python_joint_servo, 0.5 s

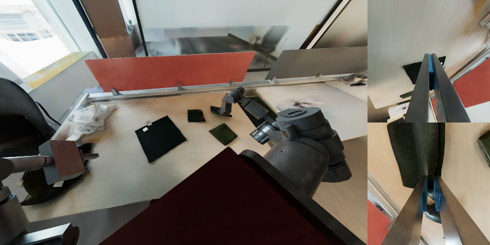R joints 126 -46 68 77 37 -82 -39, 397 -651 80, 34 -17 -92, -64 68 -36, 9. L joints -122 -98 111 -110 -18 115 -123, 454 211 198, 32 -35 -88, 94 3 33, 0. Torso joints 139. Base. Head -34 50. Camera 46 -43 694, 53 -36 -77, -56 -83 0
right.servo_j([2.195, -0.803, 1.193, 1.345, 0.645, -1.438, -0.683])
right.gripper.move(0.009)
left.servo_j([-2.126, -1.703, 1.936, -1.922, -0.321, 2.006, -2.144])
left.gripper.move(0.000)
torso.move(0.139)
base.move(0.000, 0.000, 0.000)
head.move(-0.593, 0.872)

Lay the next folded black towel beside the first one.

right.servo_j([2.233, -0.857, 1.124, 1.269, 0.611, -1.457, -0.670])
right.gripper.move(0.000)
head.move(-0.592, 0.872)
